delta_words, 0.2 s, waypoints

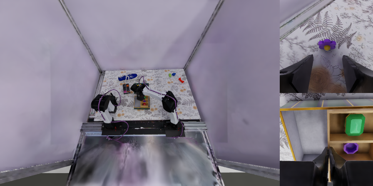R -8 875 427, 1 96 30, 100 -1 -3, 3. L -383 922 485, -66 21 73, 74 0 67, 49. Camera 958, -2 86 50, 100 2 0

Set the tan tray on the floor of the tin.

R left 4 up 4 away 10 tipaway 1 cw 1 tipleft 1 close 3 L right 0 open 1
